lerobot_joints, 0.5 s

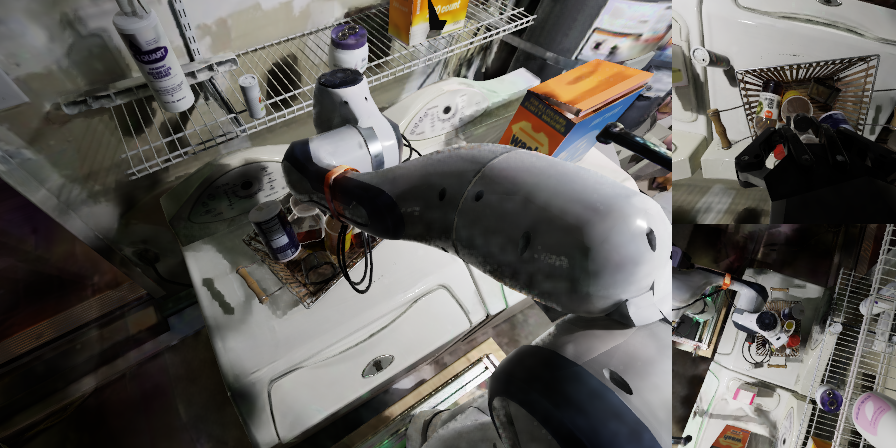R joints -1 -7 -3 -126 -2 120 -10, 507 -34 193, 0 0 -100, -15 99 0, 33. Camera 123 195 825, 47 -27 -84, -50 -87 0
{"j1.pos": -0.7, "j2.pos": -7.1, "j3.pos": -2.9, "j4.pos": -125.7, "j5.pos": -1.7, "j6.pos": 119.7, "j7.pos": -10.2, "grip.pos": 41}

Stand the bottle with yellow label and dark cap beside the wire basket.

{"j1.pos": -0.3, "j2.pos": -10.4, "j3.pos": -2.2, "j4.pos": -117.9, "j5.pos": -1.6, "j6.pos": 108.4, "j7.pos": -9.5, "grip.pos": 0}
